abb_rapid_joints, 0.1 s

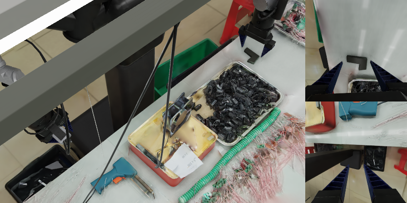R joints 81 -70 -28 -124 69 -38 53, 34 -391 83, 21 35 -91, 7 -93 -35, 47. L joints 15 57 10 -108 59 84 -13, 204 447 27, 0 0 -100, 99 15 0, 92. Camera 717 -630 1227, -42 40 -82, 69 72 0
T_ROB_R: MoveAbsJ [80.8,-69.8,-28.0,-123.6,69.4,-38.2,53.3], vmax, fine, tool0;
T_ROB_R: g_MoveTo 46.5;
T_ROB_L: MoveAbsJ [14.9,56.6,10.2,-107.8,59.5,84.5,-12.7], vmax, fine, tool0;
T_ROB_L: g_MoveTo 91.7;

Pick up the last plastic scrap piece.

T_ROB_R: g_MoveTo 47.5;
T_ROB_L: MoveAbsJ [14.2,55.8,9.0,-106.0,58.7,83.2,-11.7], vmax, fine, tool0;
T_ROB_L: g_MoveTo 93.1;
